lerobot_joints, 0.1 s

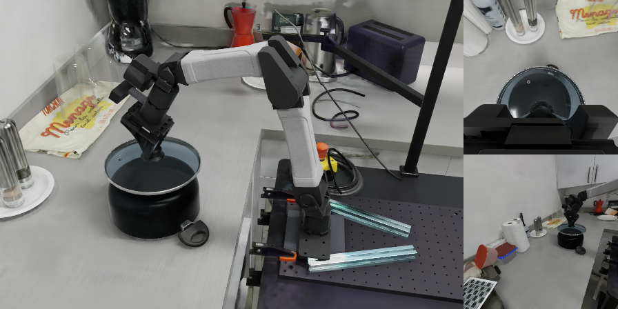R joints -11 106 90 -45 -1 0, 419 -83 200, 49 -8 -87, -19 -98 -1, 44. Camera 57 845 884, 14 -80 -58, -99 -17 0
{"j1.pos": -11.5, "j2.pos": 106.0, "j3.pos": 90.4, "j4.pos": -44.8, "j5.pos": -0.7, "j6.pos": 0.0, "grip.pos": 59}

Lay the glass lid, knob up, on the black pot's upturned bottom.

{"j1.pos": -11.5, "j2.pos": 106.2, "j3.pos": 90.5, "j4.pos": -45.2, "j5.pos": -0.7, "j6.pos": 0.0, "grip.pos": 0}
